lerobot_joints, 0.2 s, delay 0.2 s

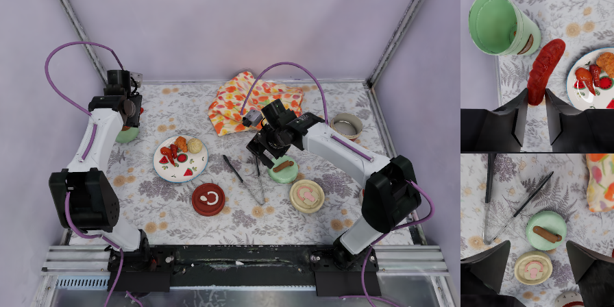R joints 35 93 74 -43 -1 -18, 309 -100 142, 38 28 -88, 77 -62 14, 85. L joints 2 90 80 -41 -10 11, 394 361 205, 61 21 -76, 0 -96 -27, 24. Camera -176 19 937, 52 2 -86, 0 -100 -2
{"right_j1.pos": 34.8, "right_j2.pos": 93.3, "right_j3.pos": 74.3, "right_j4.pos": -43.1, "right_j5.pos": -0.6, "right_j6.pos": -18.3, "right_grip.pos": 98, "left_j1.pos": 2.0, "left_j2.pos": 90.3, "left_j3.pos": 80.3, "left_j4.pos": -41.3, "left_j5.pos": -10.2, "left_j6.pos": 11.2, "left_grip.pos": 28}

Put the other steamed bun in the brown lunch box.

{"right_j1.pos": 37.8, "right_j2.pos": 101.5, "right_j3.pos": 80.2, "right_j4.pos": -33.1, "right_j5.pos": -10.1, "right_j6.pos": -26.3, "right_grip.pos": 99, "left_j1.pos": 8.0, "left_j2.pos": 95.4, "left_j3.pos": 91.5, "left_j4.pos": -45.4, "left_j5.pos": 1.0, "left_j6.pos": 31.0, "left_grip.pos": 0}
